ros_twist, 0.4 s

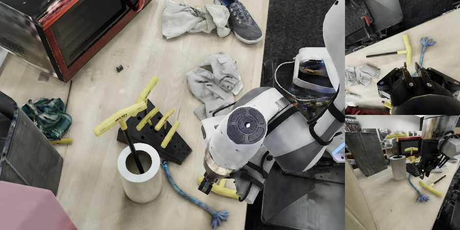R 371 261 70, 11 -9 -99, 34 94 -5, 33. Camera 393 650 1026, 9 -50 -86, -98 -18 -1

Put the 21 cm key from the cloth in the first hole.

twist: {linear: {x: -0.008, y: 0.001, z: -0.007}, angular: {x: 0.00, y: -0.13, z: 0.01}}
gripper: {position: 0.032}
